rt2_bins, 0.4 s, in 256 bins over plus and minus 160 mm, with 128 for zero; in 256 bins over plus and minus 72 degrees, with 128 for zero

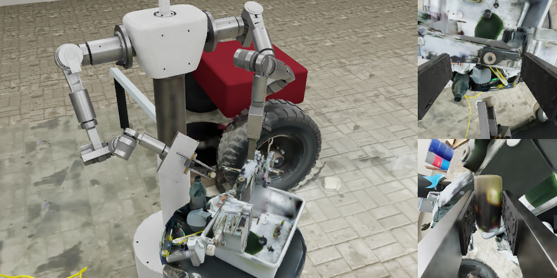R 488 -60 285, 47 73 -50, 21 -64 -74, 23. L 574 62 397, 9 -11 -99, 77 -62 13, 64. Camera 1541 -624 1254, -73 39 -57, 47 88 0

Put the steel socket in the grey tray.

0 157 176 169 177 130 96 255 129 129 127 128 127 128 82
